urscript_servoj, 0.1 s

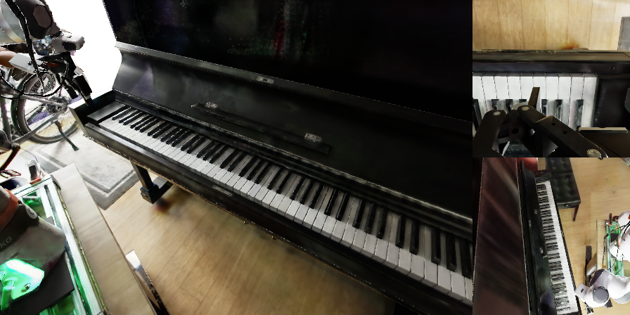R joints 51 7 7 -139 -5 147 45, 254 423 132, 1 1 -100, -30 95 0, 88. Camera 209 -469 530, 45 56 -70, 76 -65 -4
servoj([0.8937, 0.1211, 0.1304, -2.4246, -0.0821, 2.5574, 0.7802])
rq_move(0)

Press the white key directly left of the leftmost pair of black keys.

servoj([0.8899, 0.0790, 0.1378, -2.4506, -0.0435, 2.5258, 0.7512])
